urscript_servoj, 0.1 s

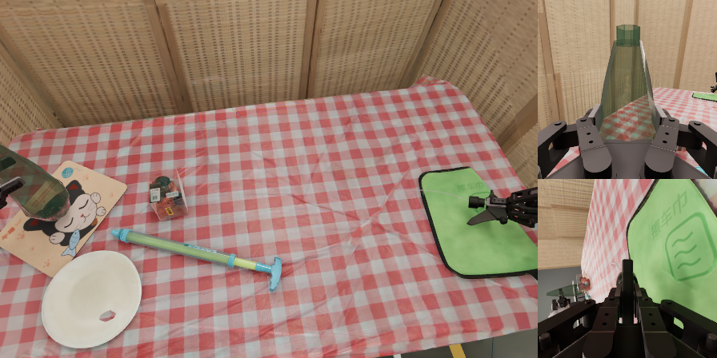R joints -46 44 -10 -101 59 92 -105, 466 -551 78, 40 81 -42, -19 -38 -91, 11. L joints 44 43 4 -101 -81 78 98, 567 487 196, 55 -83 3, -83 -55 2, 54. Camera 144 9 777, 53 -5 -85, -9 -100 1
servoj([-0.8008, 0.7620, -0.1694, -1.7552, 1.0309, 1.6019, -1.8389]) # right
rq_move(221) # right
servoj([0.7708, 0.7443, 0.0708, -1.7557, -1.4207, 1.3627, 1.7151]) # left
rq_move(92) # left

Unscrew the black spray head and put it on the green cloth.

servoj([-0.8060, 0.7788, -0.1669, -1.7468, 1.0295, 1.6007, -1.8480]) # right
rq_move(254) # right
servoj([0.7722, 0.7647, 0.0690, -1.7430, -1.4192, 1.3588, 1.7247]) # left
rq_move(212) # left
